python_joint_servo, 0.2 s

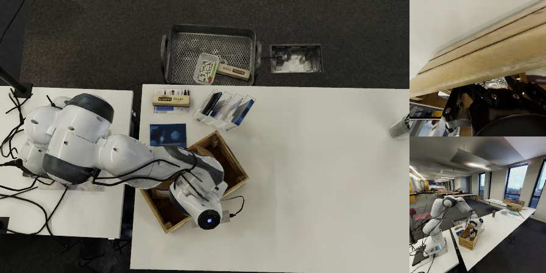R joints -24 22 5 -129 30 132 -145, 463 -83 75, -9 45 -89, -98 -21 0, 88. Camera 485 -289 1517, -1 26 -97, 100 4 0
arm.servo_j([-0.427, 0.382, 0.092, -2.256, 0.518, 2.305, -2.526])
arm.gripper.move(0.088)

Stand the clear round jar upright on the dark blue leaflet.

arm.servo_j([-0.428, 0.383, 0.092, -2.255, 0.518, 2.305, -2.526])
arm.gripper.move(0.073)
